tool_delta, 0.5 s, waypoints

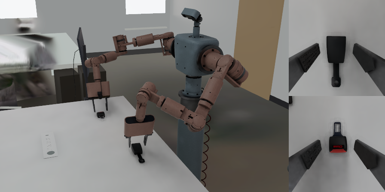R -291 800 1929, 11 93 -36, -95 0 -31, 75. L -38 800 1464, -9 93 36, 97 0 25, 76. Camera 850, 0 34 94, 100 0 0

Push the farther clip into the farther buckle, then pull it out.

R487499531501500498501 L489500529499500501500
